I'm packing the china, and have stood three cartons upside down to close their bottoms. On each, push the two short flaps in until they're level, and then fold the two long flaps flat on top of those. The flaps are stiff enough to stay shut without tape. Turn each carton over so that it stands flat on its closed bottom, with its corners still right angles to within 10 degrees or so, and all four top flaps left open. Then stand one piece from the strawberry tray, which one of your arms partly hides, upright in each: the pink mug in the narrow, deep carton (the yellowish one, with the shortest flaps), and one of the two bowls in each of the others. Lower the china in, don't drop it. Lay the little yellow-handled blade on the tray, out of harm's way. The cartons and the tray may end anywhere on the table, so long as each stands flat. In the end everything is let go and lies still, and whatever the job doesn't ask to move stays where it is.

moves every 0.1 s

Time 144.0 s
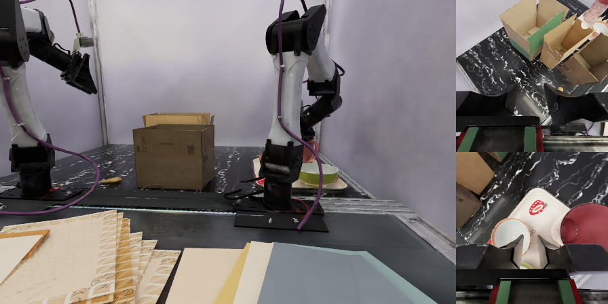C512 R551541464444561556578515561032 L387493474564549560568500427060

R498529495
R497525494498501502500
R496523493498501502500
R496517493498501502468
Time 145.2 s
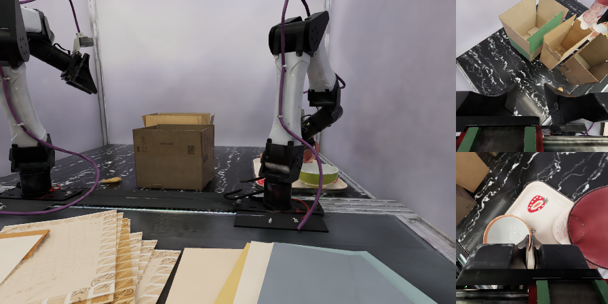C512 R551547463443560556578519559005 L387493474564548560568500427060

R490468498496501502495
R488462504496502502495
R484455511498503503495
R475443521499504505495
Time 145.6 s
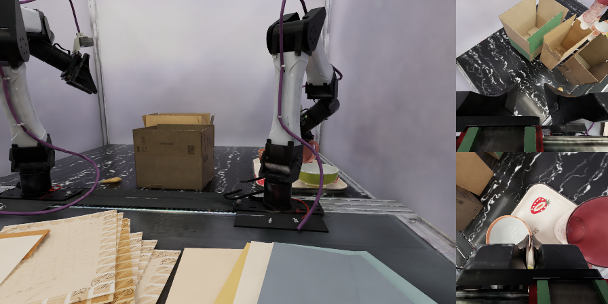C512 R549542464444563554579521557005 L387493474564548560568500427060

R467435527499506506495
R460430534500506506495
R458428538501506506495
R457430540502506506495
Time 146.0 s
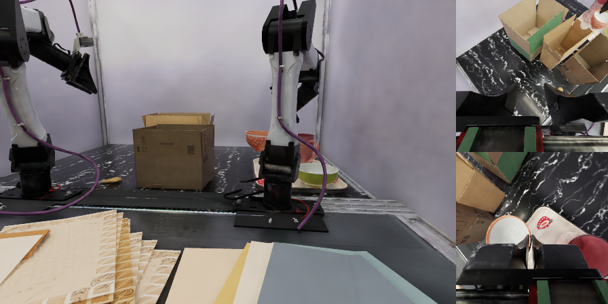C512 R540529473443562554579524556005 L387493474564548560568500427060

R459433542503506505495
R458435544504507505495
R458438546505507505495
R457442547505507505495
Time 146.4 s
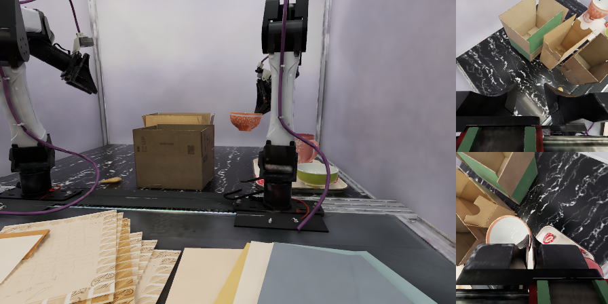C512 R526514485443560556580525555005 L387493474564548560568500427060

R457443548505507505495
R461447544506507505495
R465449540508507504495
R468453535508507504495
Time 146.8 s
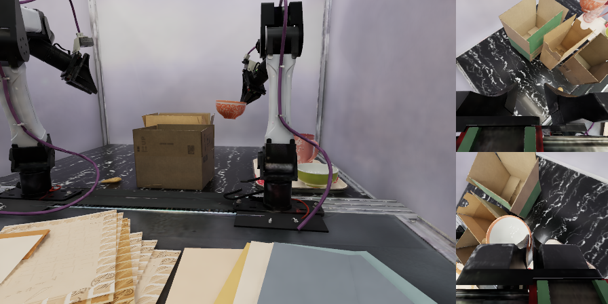C512 R513504498443559558581528552005 L387493474564548560568500427060

R478459527508506503495
R475460528510505503495
R471461528511505502496
R464458533512505502496
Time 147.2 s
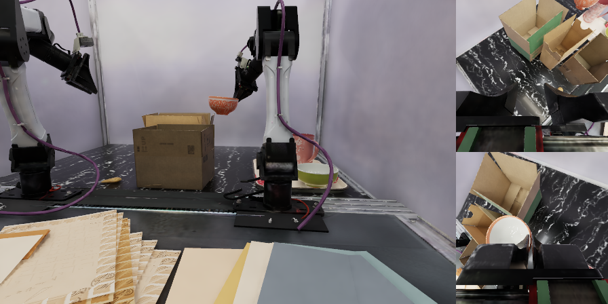C512 R506501504445559559583528549005 L387493474564548560568500427060

R469459529513503502495
R468459529514504503496
R468460529514505503495
R461458533515505503496
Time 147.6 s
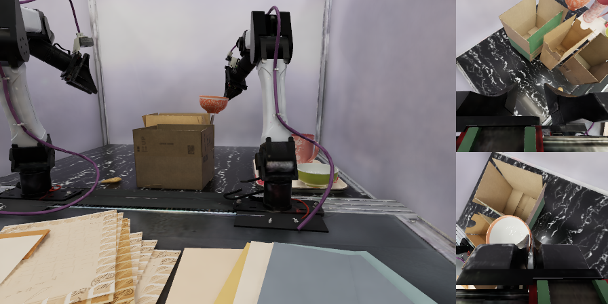C512 R497500510447559561584526548005 L387493474564548560568500427060

R466458528515503503495
R464460527515503503495
R465461527515504504496
R460459531516505504496
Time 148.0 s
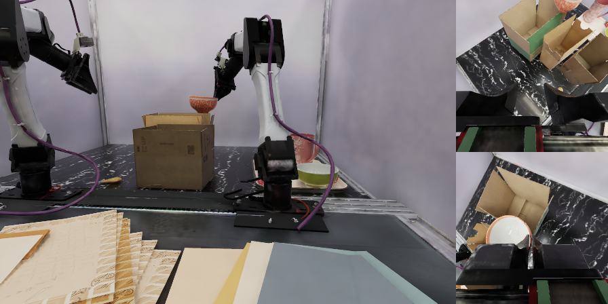C512 R486500516448558562584524548005 L387493474564548560568500427060

R466460526516504504495
R463461525516504504495
R463462525517504504495
R461459529518505504496
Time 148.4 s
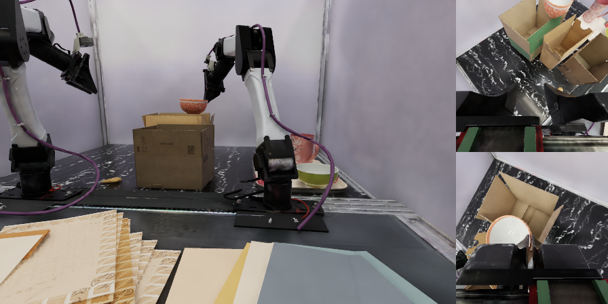C512 R477502520449558564585522548005 L387493474564548560568500427060

R466459525518504505495
R466463520516502506495
R469466515514501506495
R469466513514501506495
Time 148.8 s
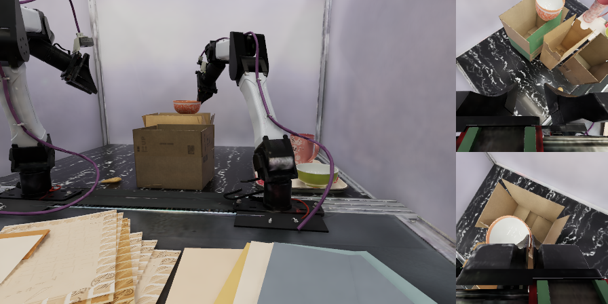C512 R469503525451556567586518547005 L387493474564548560568500427060

R468467512513500506495
R470466509513500506495
R471467508512499507495
R474467507511499507495
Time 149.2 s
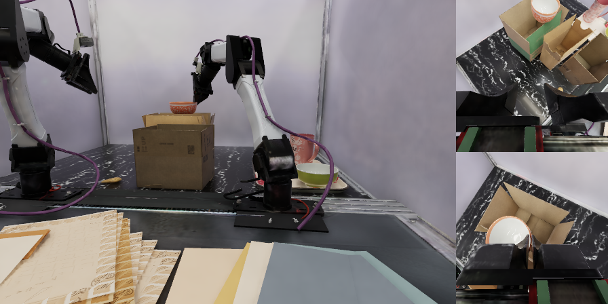C512 R466503526452555568586517547005 L387493474564548560568500427060

R474468506511499507495
R473469506511498507495
R473469504511498506495
R473469504510498506495
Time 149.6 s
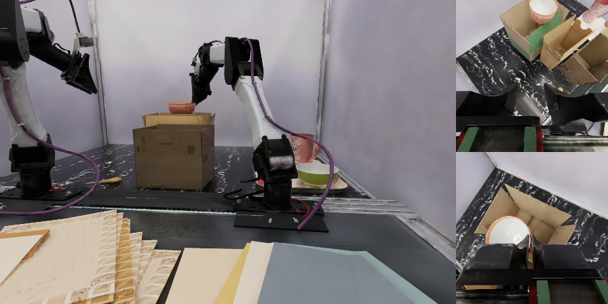C512 R464504527452554569587516547005 L387493474564548560568500427060

R475469503510498506495
R477468502509498507495
R481468501509498507495
R481467501509498507495
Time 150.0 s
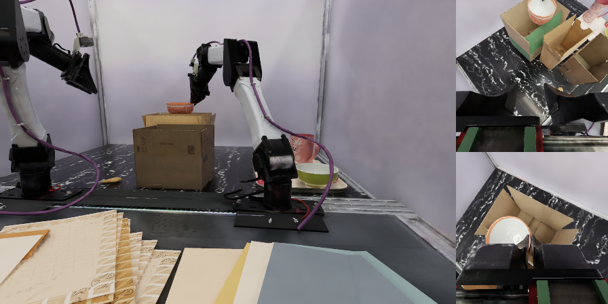C512 R462504528452554569586516548005 L387493474564548560568500427060

R481467501509498507495
R483468501509499506495
R489471503508499506495
R499475506508501504495
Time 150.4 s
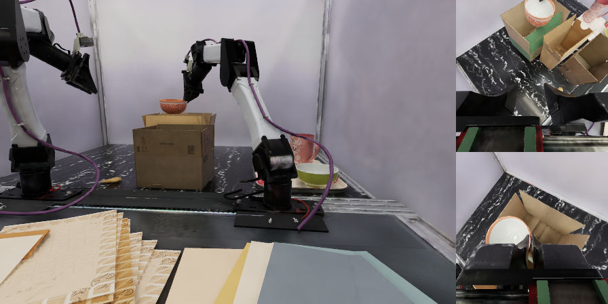C512 R455501526447549569584518552005 L387493474564548560568500427060

R507481508506502503495
R510487507504503501495
R510490504503502500495
R509492502
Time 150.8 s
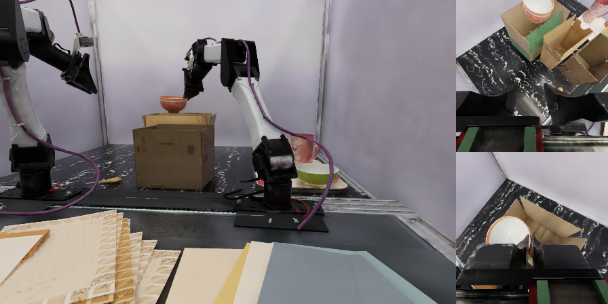C512 R456498528447546571584518551005 L387493474564548560568500427060

R505493500
R502494498
R500494497
R500494497
R500494497
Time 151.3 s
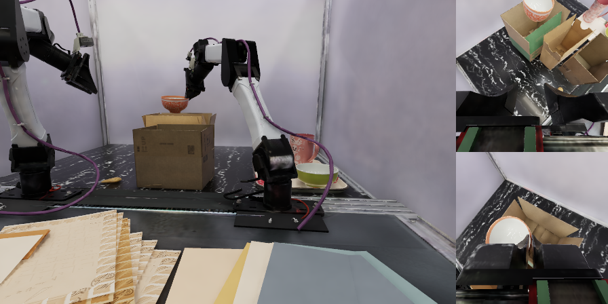C512 R457498529448546572585517551005 L387493474564548560568500427060

R501495497
R501495498
R501495498
R501499498
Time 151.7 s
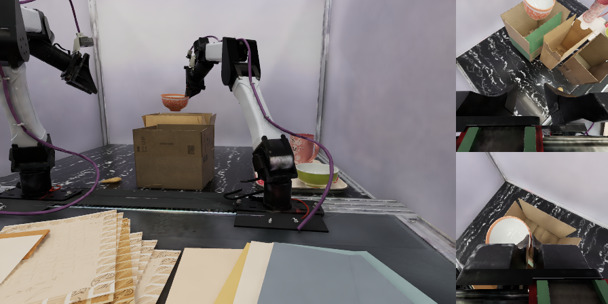C512 R457496528448545573585517551005 L387493474564548560568500427060

R500502499
R500504500
R500506500
R500506500
R498501506501500502495
R496496512504501505495
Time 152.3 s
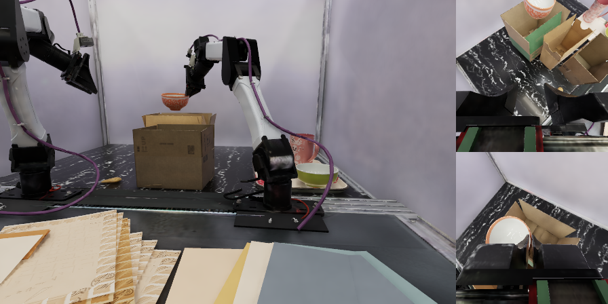C512 R457495528448544573584516551005 L387493474564548560568500427060

R495499515504501505495
R493504516503500504495
R493517514499500502495
R493529513496499500495
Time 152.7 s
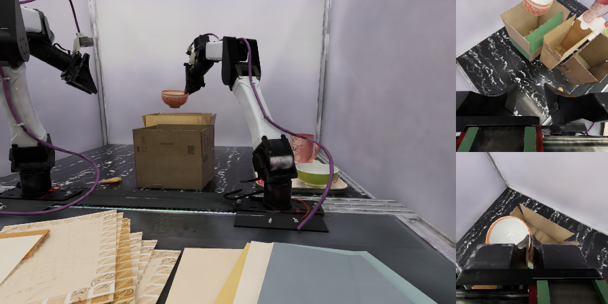C512 R456492530447540575584516552005 L387493474564548560568500427060

R492540514494499499495
R491550515492499498495
R490559516491498497495
R489563516490498497495
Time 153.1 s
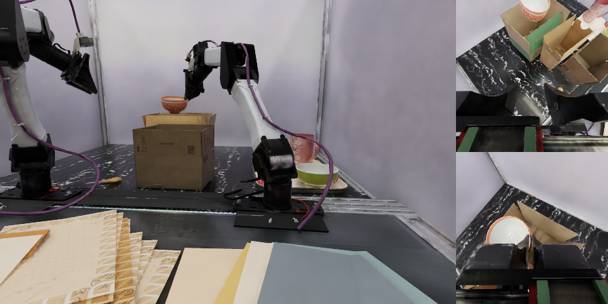C512 R455500532447544573584516551005 L387493474564548560568500427060

R489564515491498497495
R488565514491497497495
R488565513492497497495
R488566514493497497495
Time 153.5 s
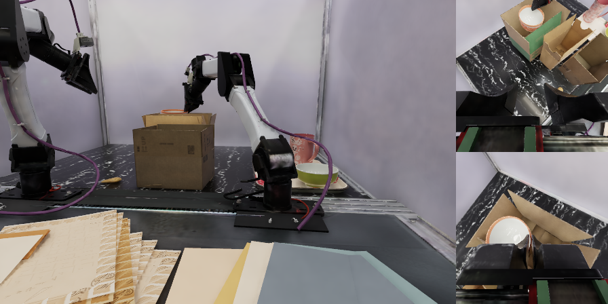C512 R454514536449550570585517550005 L387493474564548560568500427060

R488566514494497498495
R488564515495497499495
R487561513496498499495
R487557511497498500495
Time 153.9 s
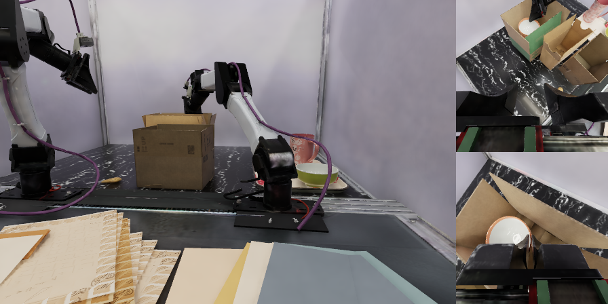C512 R453528539450554568585517550005 L387493474564548560568500427060

R489549509497498500495
R489545506497498500495
R490546504496498500495
R491548502495498499495
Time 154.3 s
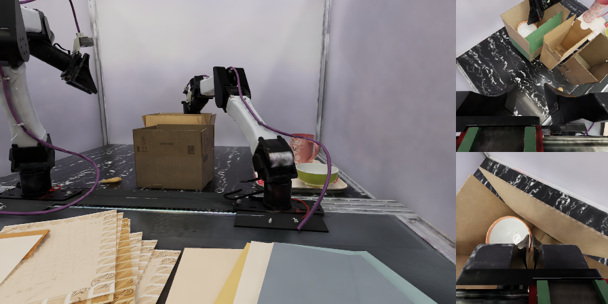C512 R452532541449553568585517550005 L387493474564548560568500427060

R491547501495497499495
R492547499494497499495
R492546498494498499495
R492545497494498499495
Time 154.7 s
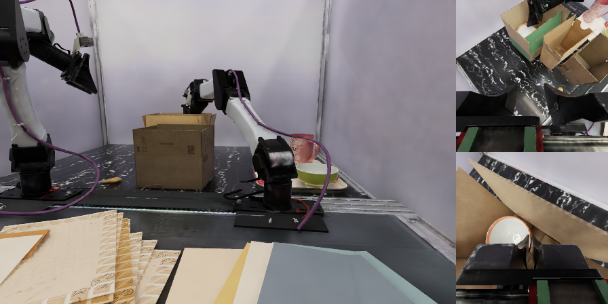C512 R452535542450553568585517550005 L387493474564548560568500427060

R492545497494497499495
R492547496493497498495
R493548495493497498495
R493547494493498498495
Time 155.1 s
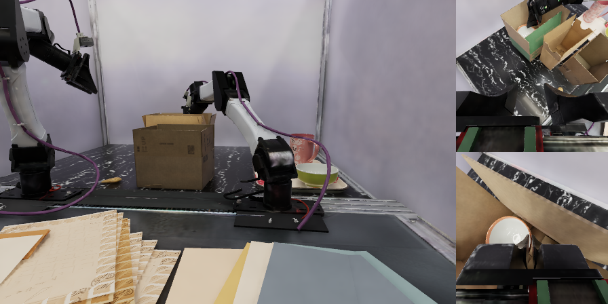C512 R451537543450553568585517550005 L387493474564548560568500427060

R493541494493498498516
R493537494494498499516
R493536494494498499514
R495540492492498498500
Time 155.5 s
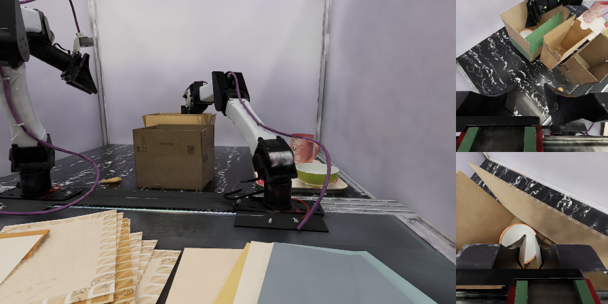C512 R450536544448550570584517551020 L387493474564548560568500427060

R497543490490498496500
R499543490490499496500
R502537492491499496500
R503522493494500497500
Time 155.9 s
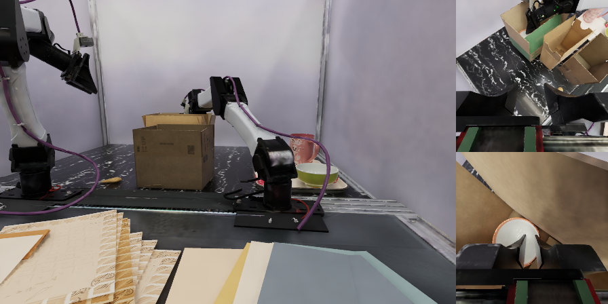C512 R449546542448555565584518552020 L387493474564548560568500427060

R504506496497500498500
R504498499
R504498499
R503497500
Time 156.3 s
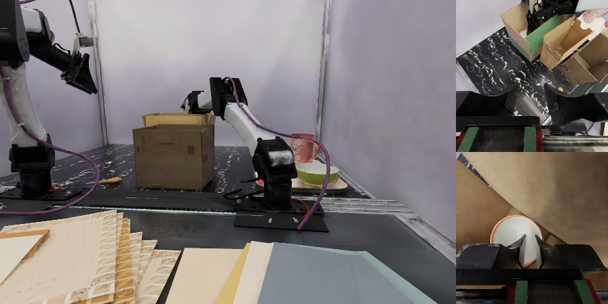C512 R449548541448557564584519551020 L387493474564548560568500427060

R503496501
R503496501
R502496501
R502496501
R501496500
R501496501
R500496500
R500495500
R502490498499501500500
R503484495497501499500
R505479496496502499500
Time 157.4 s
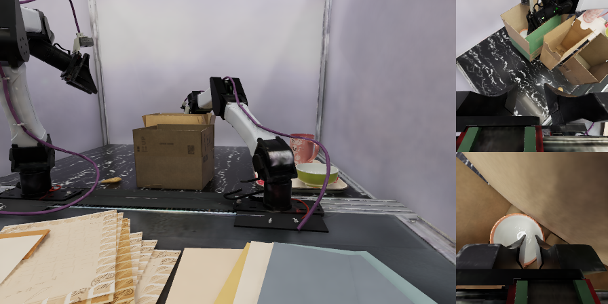C512 R449548540449559562584519551020 L387493474564548560568500427060

R507472497496504500500
R513472505498507501511
R519483508497510501511
R517498509497509501508
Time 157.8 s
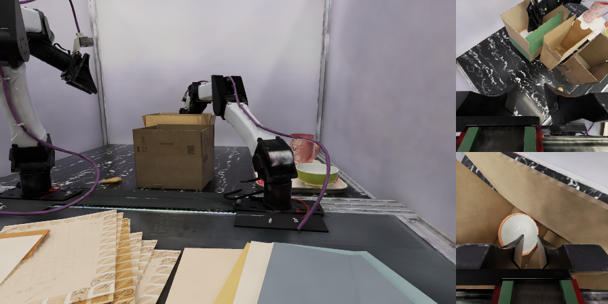C512 R452539540451560563586519548031 L387493474564548560568500427060

R511508511499506502500
R505520509499504501500
R500526506499503501500
R499529504499502501500
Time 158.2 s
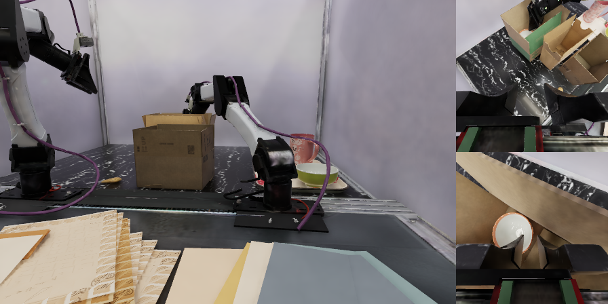C512 R455543540454562563587519545031 L387493474564548560568500427060

R499528504499502501500
R498513506501502502469
R497501508503502503469
R497501506502502503481
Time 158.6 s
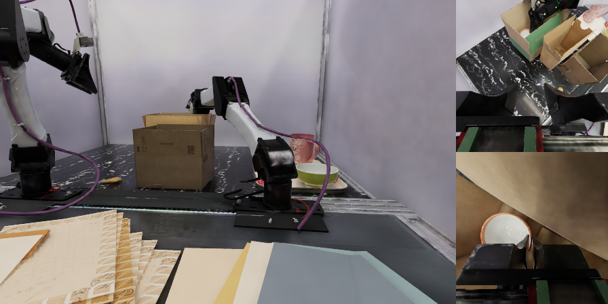C512 R455548540455563563588519544006 L387493474564548560568500427060

R497502504501501502495
R498502504501501502495
R498501505501501502495
R499498504500501501495
R499494502
R495491501
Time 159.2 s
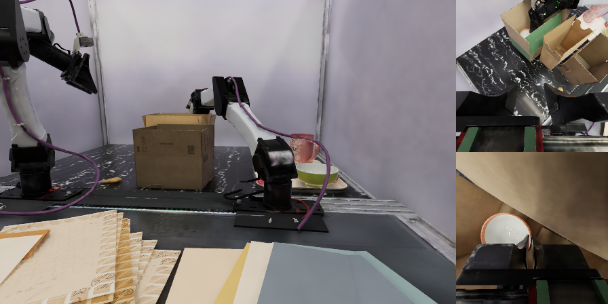C512 R455548540455563563588520544006 L387493474564548560568500427060

R492487501500502501495
R488486500
R484486500502502500495
R481488499503501501495
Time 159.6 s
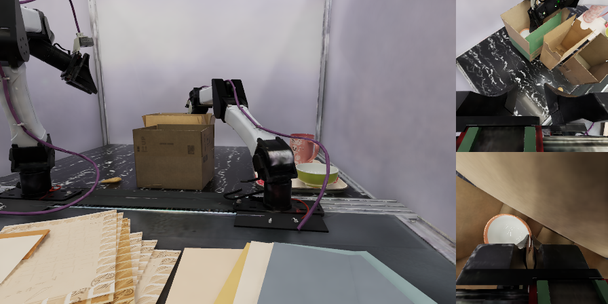C512 R455547540457565563589519542005 L387493474564548560568500427060

R477488499504500502495
R477488500504499503495
R475491500504499504496
R473494500504498505496
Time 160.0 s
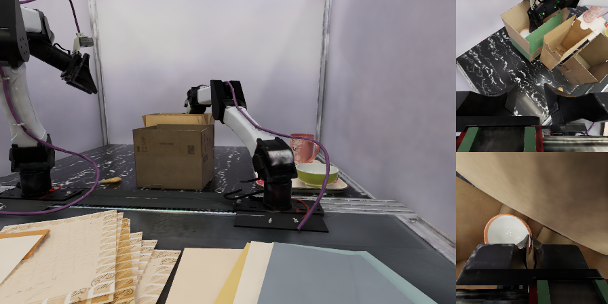C512 R454547540460565564590516540005 L387493474564548560568500427060

R473494500504498505495
R474497500504497505495
R474500499504497505495
R474503499503497505495
